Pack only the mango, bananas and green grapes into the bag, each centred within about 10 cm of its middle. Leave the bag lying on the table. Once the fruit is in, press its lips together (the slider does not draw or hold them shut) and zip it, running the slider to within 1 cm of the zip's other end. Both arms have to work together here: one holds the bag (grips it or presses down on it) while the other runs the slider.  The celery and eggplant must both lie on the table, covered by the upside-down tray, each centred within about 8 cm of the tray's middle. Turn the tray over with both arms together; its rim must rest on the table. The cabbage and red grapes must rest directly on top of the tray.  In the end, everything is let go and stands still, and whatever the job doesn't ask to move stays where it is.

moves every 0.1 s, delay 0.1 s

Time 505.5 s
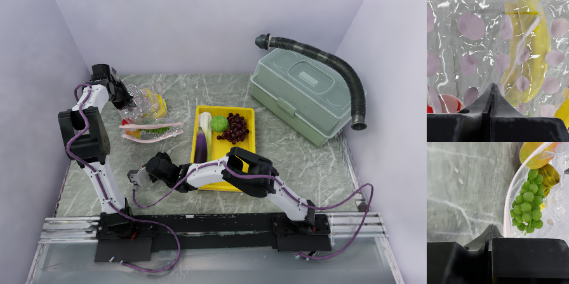C559 R449724372441549564482414548000 L421714425516580558581456538000

R517454498489520523500
R517456498489520523500
R517457499489520523500
R517458501488520523500
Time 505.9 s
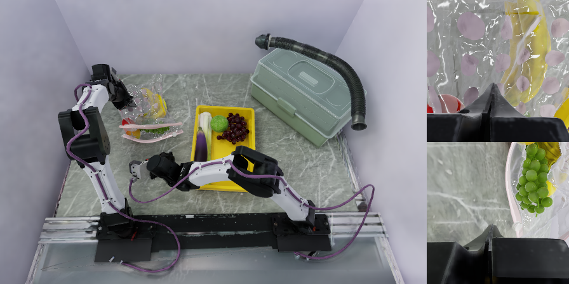C559 R454722371445550567503421561000 L421714425516580558581456538000

R517459503488521523500
R518460505488521522500
R518461506489521522500
R518462510490522523500
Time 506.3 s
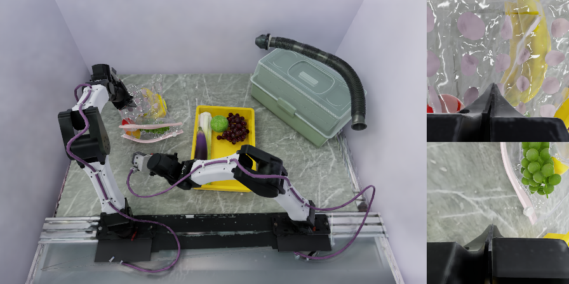C559 R457721370448552568522432570000 L421714425516580558581456538000

R517462512491523524500
R517463513492523524500
R516464513493523524500
R516464514493522524500
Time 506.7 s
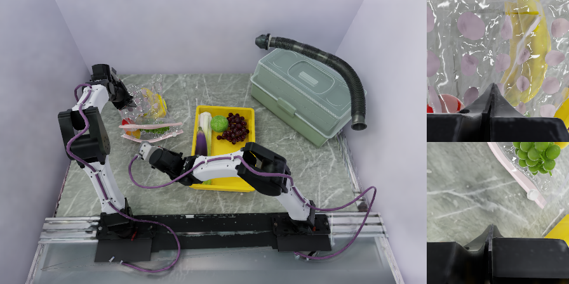C559 R461722372454554570548448571000 L421714425516580558581456538000

R515464515494522525500
R514464516494522525500
R514464516494523525500
R513464516494522524500
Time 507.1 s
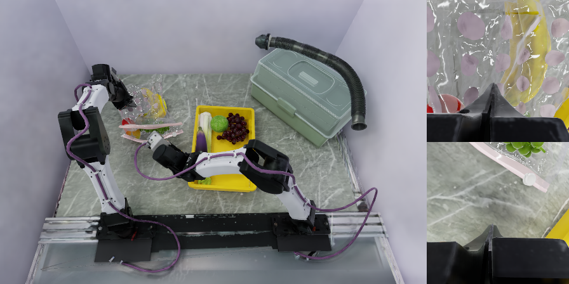C559 R464723375459555573568465565000 L421714425516580558581456538000

R512463515495521523500
R510462513497517519500
R509462513498516518500
R509462513498516518500
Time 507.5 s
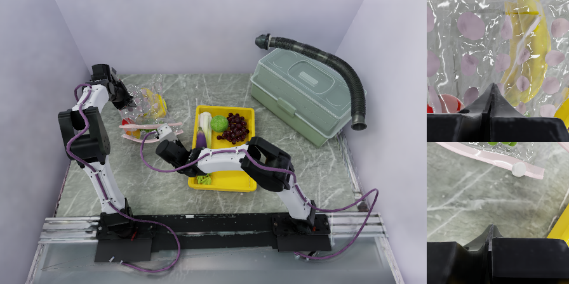C559 R466724377463556574580480556000 L421714425516580558581456538000

R509462513499515517500
R508461513500514516500
R507460512501512514500
R506460510502509511500
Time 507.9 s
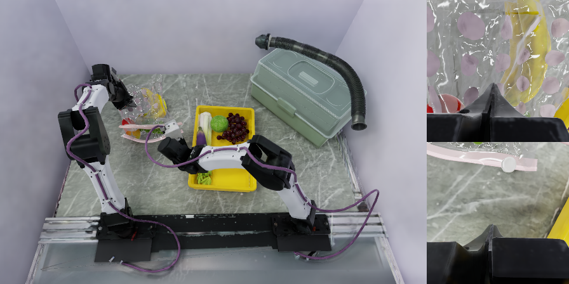C559 R468724378466558574588493546000 L421714425516580558581456538000

R505460509504507509500
R504459509505505507500
R502458508506504507500
R503458508506503506500
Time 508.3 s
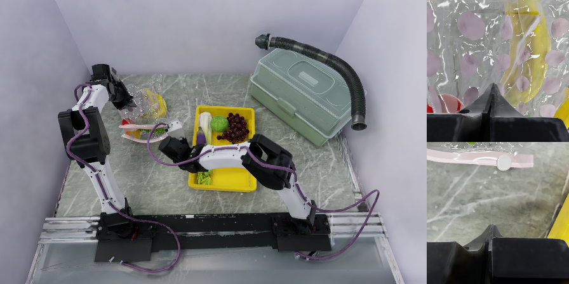C559 R469725379467559574590496544000 L421714425516580558581456538000

R503458508506503506500
R502460508506503506500
R502469507505502504500
R501483504503501502500
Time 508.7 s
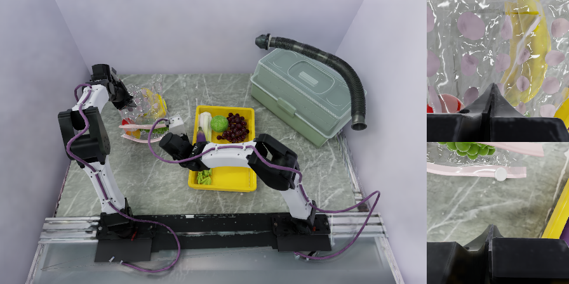C559 R469715380466554577591499541000 L421714425516580558581456538000

R500496502
R499503500
R499503500
R499503500
R499504500
R499503500
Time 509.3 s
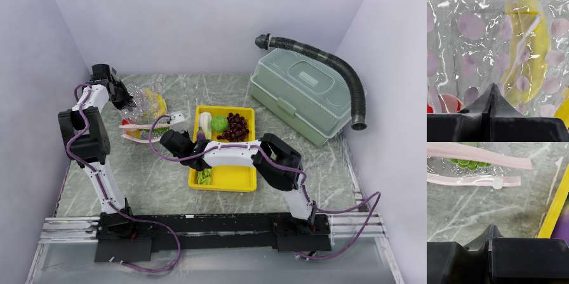C559 R469713381466552578591499540000 L421714425516580558581456538000

R499503500
R499503499
R499503499
R499503499
